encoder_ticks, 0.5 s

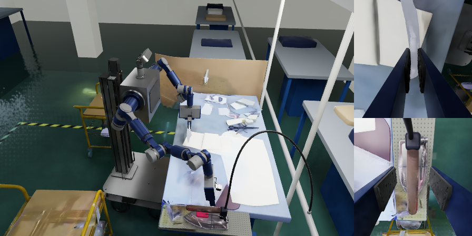R joints -27 58 110 -45 2 105 -43, 631 -620 177, 17 2 -98, 12 -99 0, 47. L joints -133 -109 158 -95 -40 122 -10, 386 48 119, 0 0 -100, -98 -20 0, 8. Torso joints 507. Base. Head 6 52. Camera 652 -1523 1284, -18 80 -56, 97 22 0
1744,2711,3300,1534,2076,3248,1554,47,535,813,3846,966,1594,3438,1932,8,507,0,0,2048,2116,2639

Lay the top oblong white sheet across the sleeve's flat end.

1744,2711,3300,1534,2076,3248,1554,46,572,811,3823,989,1659,3439,1987,0,507,0,0,2048,2115,2639
